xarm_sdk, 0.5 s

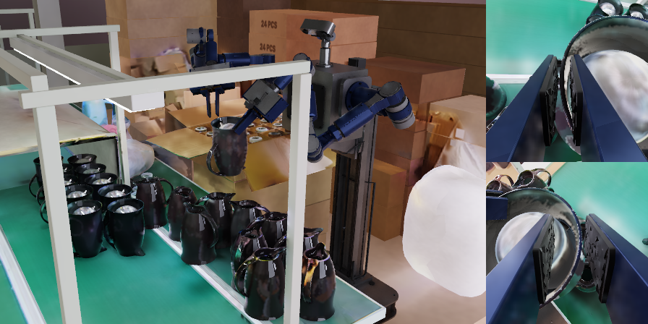R 484 -21 520, 31 55 -78, 71 -67 -19, 21. L 453 87 481, 66 -24 -71, -7 -96 26, 8. Camera 1330 1418 946, -52 -78 -34, -83 56 0
right.set_servo_cartesian([484.2, -21.0, 520.1, -166.3, -37.0, 38.3])
right.set_gripper_position(205)
left.set_servo_cartesian([452.8, 87.4, 480.6, 160.3, -40.6, 9.1])
left.set_gripper_position(78)

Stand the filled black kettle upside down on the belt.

right.set_servo_cartesian([495.0, -90.0, 489.0, -166.6, -31.4, 30.3])
right.set_gripper_position(598)
left.set_servo_cartesian([524.0, 133.4, 457.6, 160.2, -43.0, 32.7])
left.set_gripper_position(0)
